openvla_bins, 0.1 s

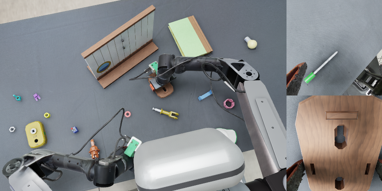R 87 -47 1063, 0 28 96, 85 -50 14, 82. L -29 235 887, 38 0 92, 82 46 -34, 89. Camera 1029, 0 -27 -96

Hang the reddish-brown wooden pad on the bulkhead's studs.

129 126 125 128 128 128 176 128 128 128 128 128 128 254
